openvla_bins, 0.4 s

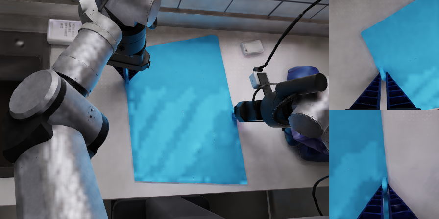R 215 16 775, -35 2 94, 94 -1 35, 10. L -108 -95 739, -11 38 92, 98 18 4, 11. Camera 724, 18 -22 -96

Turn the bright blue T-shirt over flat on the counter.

124 116 128 137 117 84 0 111 174 112 136 118 84 0
